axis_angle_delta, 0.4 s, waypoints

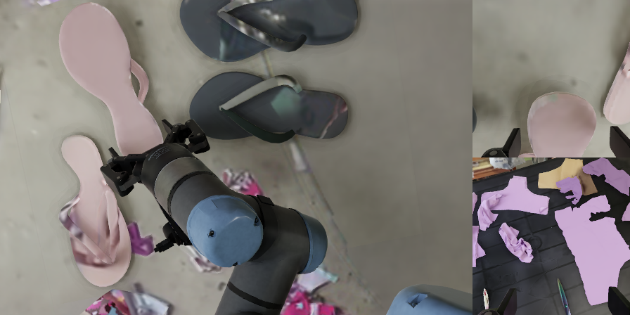R 374 -362 432, 51 1 -86, 1 -100 -1, 88. L 365 811 -662, 25 35 -90, -45 87 21, 86. Camera 468 786 368, -12 -12 -99, 3 -99 11

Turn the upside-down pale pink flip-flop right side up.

left position: 0.2 0.1 -1.0; rotation: -0.95 -0.31 0.05 0.6; gripper: 2.9
